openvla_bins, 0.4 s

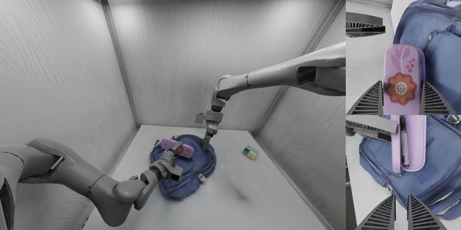R 194 201 600, -17 95 27, 28 -22 94, 25. L 40 224 625, 48 -13 87, -22 94 26, 83. Base. Camera 675, 0 -83 -55

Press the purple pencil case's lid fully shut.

132 127 127 128 128 128 58 128 128 128 126 127 128 164 128 128 128
